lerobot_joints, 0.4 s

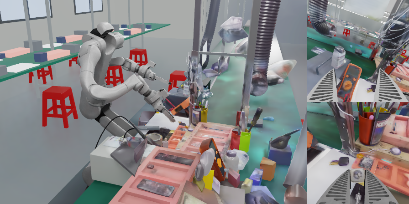R joints -42 -49 -57 -133 93 -40 -62, 470 0 87, 58 31 -75, 44 -90 -3, 41. L joints 141 -18 -11 -168 -18 31 -10, 358 275 242, 94 3 -35, 15 -94 31, 119. Camera 964 -1731 859, -32 88 -34, 94 34 0
{"right_j1.pos": -41.6, "right_j2.pos": -48.8, "right_j3.pos": -57.5, "right_j4.pos": -132.7, "right_j5.pos": 93.4, "right_j6.pos": -40.0, "right_j7.pos": -61.5, "right_grip.pos": 34, "left_j1.pos": 140.6, "left_j2.pos": -18.5, "left_j3.pos": -10.5, "left_j4.pos": -168.2, "left_j5.pos": -17.7, "left_j6.pos": 30.9, "left_j7.pos": -10.3, "left_grip.pos": 99}

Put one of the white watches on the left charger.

{"right_j1.pos": -37.2, "right_j2.pos": -58.3, "right_j3.pos": -50.7, "right_j4.pos": -130.4, "right_j5.pos": 100.0, "right_j6.pos": -43.4, "right_j7.pos": -53.5, "right_grip.pos": 28, "left_j1.pos": 140.6, "left_j2.pos": -18.5, "left_j3.pos": -10.5, "left_j4.pos": -168.2, "left_j5.pos": -17.7, "left_j6.pos": 30.9, "left_j7.pos": -10.3, "left_grip.pos": 99}
